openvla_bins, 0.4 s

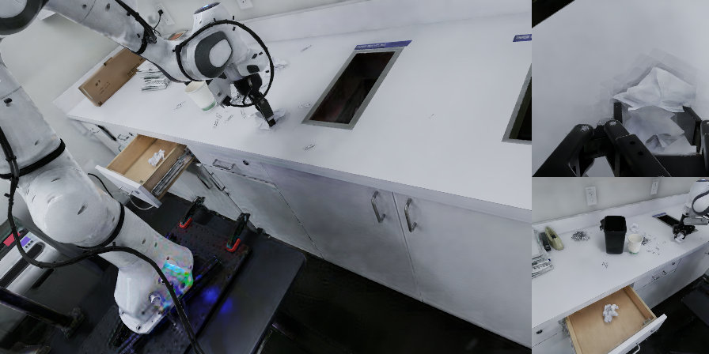R 7 -175 961, 41 64 65, -35 -54 76, 56. Camera 548, -42 -63 -66

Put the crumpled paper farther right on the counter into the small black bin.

102 92 97 130 128 127 46
